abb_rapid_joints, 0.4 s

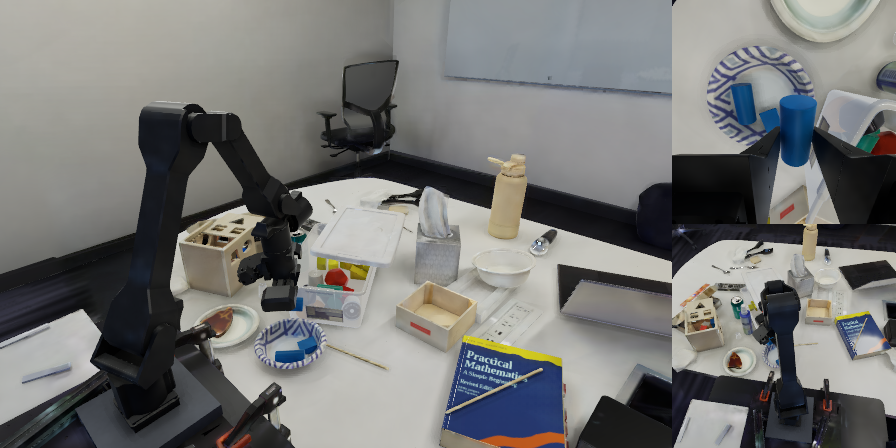R joints 19 118 60 -25 1 -115, 335 112 114, 12 2 -99, 72 69 10, 24. Camera -104 -474 646, 63 64 -44, 70 -72 -3
MoveAbsJ [19.2,117.8,59.9,-25.4,1.2,-114.6], vmax, fine, tool0;
g_MoveTo 24.4;

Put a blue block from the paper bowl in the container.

MoveAbsJ [15.7,116.3,62.7,-27.8,-3.7,-84.1], vmax, fine, tool0;
g_MoveTo 13.4;
